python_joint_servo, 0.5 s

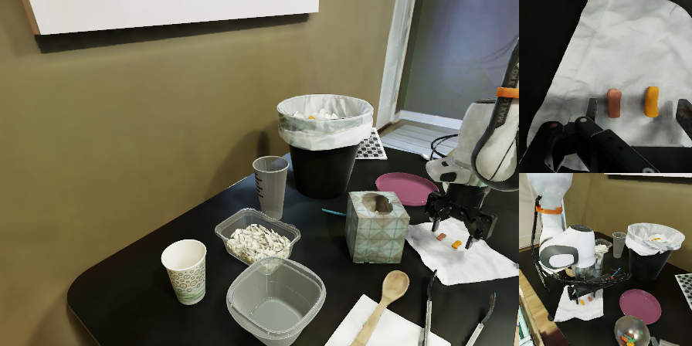R joints -26 28 -3 -157 -11 186 -97, 320 -154 21, 0 1 -100, -98 19 0, 78. Camera 221 604 543, 63 -62 -46, -72 -69 -4
arm.servo_j([-0.456, 0.490, -0.044, -2.743, -0.196, 3.239, -1.697])
arm.gripper.move(0.078)

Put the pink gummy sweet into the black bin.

arm.servo_j([-0.418, 0.491, -0.069, -2.738, -0.196, 3.237, -1.699])
